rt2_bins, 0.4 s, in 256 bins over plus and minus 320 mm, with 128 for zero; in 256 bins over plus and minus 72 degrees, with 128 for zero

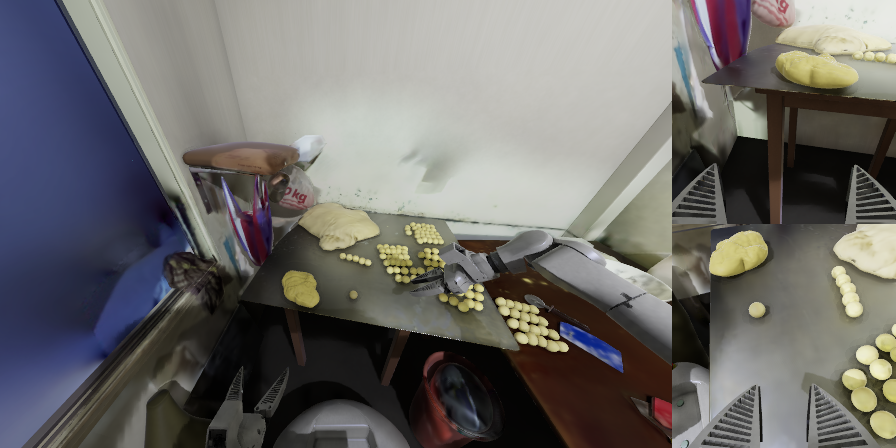R 487 -256 103, 28 60 -75, 91 -42 0, 45. L 274 228 -1, 91 -2 -42, -1 -100 1, 119. Base. Camera 52 26 647, 84 0 -54, 0 -100 0

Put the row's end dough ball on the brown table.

0 128 128 128 128 128 128 159 128 128 128 128 128 128 3 136 128 130
